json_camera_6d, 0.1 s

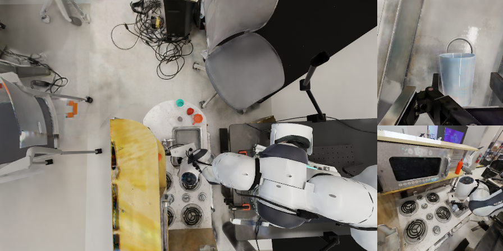R 6 168 1102, 1 -20 98, 95 -31 -7, 70. Camera 1078, 0 -6 -100
{"arm": {"position": [0.006, 0.168, 1.102], "rotation": [-0.322, -0.929, -0.185, 0.947, -0.313, -0.074], "gripper": 0.070}}

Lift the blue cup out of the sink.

{"arm": {"position": [0.000, 0.169, 1.111], "rotation": [-0.323, -0.928, -0.186, 0.946, -0.318, -0.056], "gripper": 0.070}}
